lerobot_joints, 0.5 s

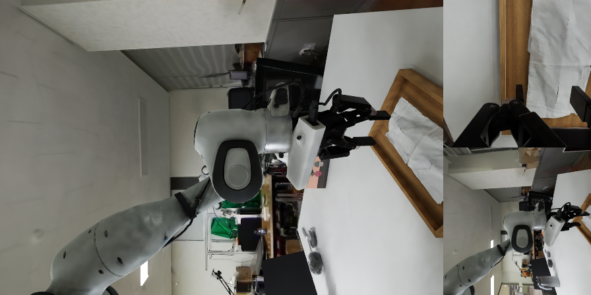R joints -32 34 -6 -118 13 151 -41, 460 -364 115, 2 1 -100, 12 99 1, 54. Camera 78 -586 382, 83 56 7, 4 6 -100
{"j1.pos": -31.6, "j2.pos": 34.3, "j3.pos": -6.3, "j4.pos": -118.0, "j5.pos": 12.9, "j6.pos": 151.2, "j7.pos": -41.2, "grip.pos": 64}

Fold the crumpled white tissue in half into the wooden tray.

{"j1.pos": -26.7, "j2.pos": 20.3, "j3.pos": -9.6, "j4.pos": -123.1, "j5.pos": 7.8, "j6.pos": 141.9, "j7.pos": -34.9, "grip.pos": 100}
